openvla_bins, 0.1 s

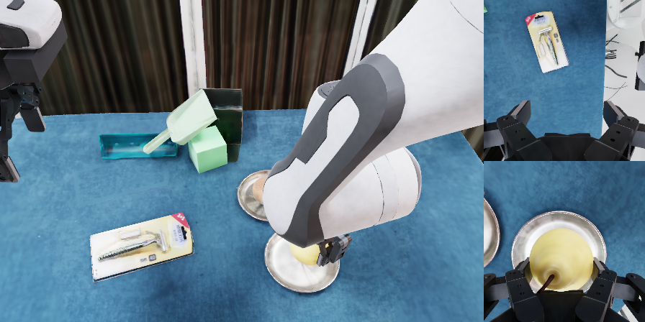R 119 148 714, -2 71 70, 57 58 -57, 65. L -273 -14 503, -3 71 70, 1 70 -71, 85. Camera 669, 2 -70 -72

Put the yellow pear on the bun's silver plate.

128 130 129 128 128 128 74 128 128 128 128 128 128 255
